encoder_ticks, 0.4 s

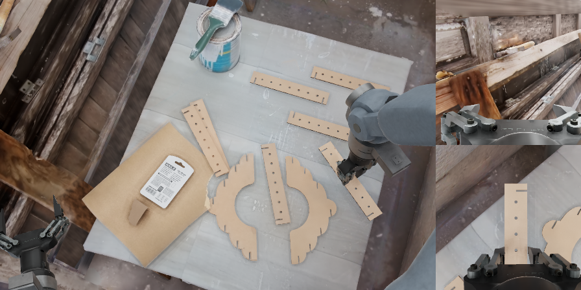R joints 74 39 -157 104 -53 34 -4, 305 -448 50, -8 -2 -100, -8 100 -1, 33. L joints 75 -79 -31 -114 -8 24 6, 540 206 140, 95 -15 -28, -17 -99 -3, 103. Camera 91 -7 1215, 34 -17 -93, -44 -90 0
2894,2488,257,3232,1444,2436,2002,33,2898,1149,1696,748,1957,2319,2118,103

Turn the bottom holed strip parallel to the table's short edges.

2812,2551,317,3148,1195,2427,2191,23,2898,1149,1696,748,1957,2319,2118,103
